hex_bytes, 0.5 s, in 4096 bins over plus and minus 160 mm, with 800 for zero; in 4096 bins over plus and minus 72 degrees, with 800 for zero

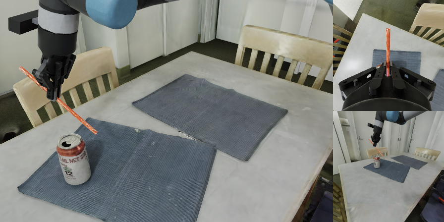R -258 330 578, -26 96 0, 27 7 96, 8. Camera 556, 0 55 83, 100 0 0

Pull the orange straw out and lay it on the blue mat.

2C8C10C937E15A7989FFD
